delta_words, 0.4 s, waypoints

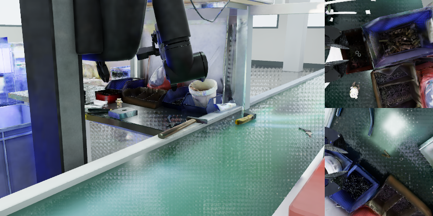R 50 233 1360, 15 87 47, -12 -45 88, 38. L -297 248 1633, 22 97 13, 58 -2 -81, 23. Camera 364, 0 24 97, 100 0 0

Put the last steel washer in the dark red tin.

R right 105 near 164 tipnear 14 cw 14 tipright 14 open 1 L right 0 open 1
